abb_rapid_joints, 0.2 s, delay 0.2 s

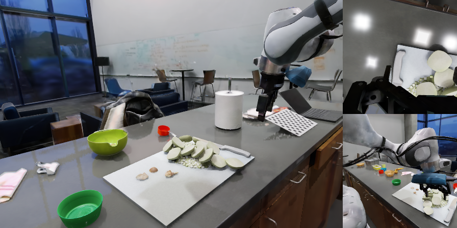R joints -11 -34 -17 -152 -17 130 -27, 361 -214 217, 16 -15 -98, -14 98 -17, 88. Camera 51 507 429, 73 -64 -26, -67 -74 -4
MoveAbsJ [-11.2,-33.8,-17.4,-151.5,-16.7,129.9,-26.6], vmax, fine, tool0;
g_MoveTo 88.4;

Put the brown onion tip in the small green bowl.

MoveAbsJ [-7.3,-30.0,-16.1,-150.8,-15.1,131.3,-25.7], vmax, fine, tool0;
g_MoveTo 75.7;
